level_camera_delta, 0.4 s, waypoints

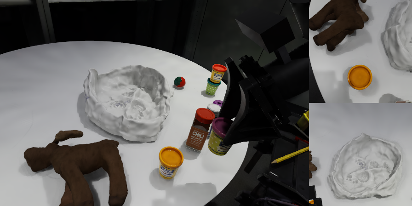R 153 200 228, -68 73 6, 9 0 100, 47. Camera 348, 7 57 82, 99 -13 0

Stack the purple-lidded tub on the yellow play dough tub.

R443509505500500499484
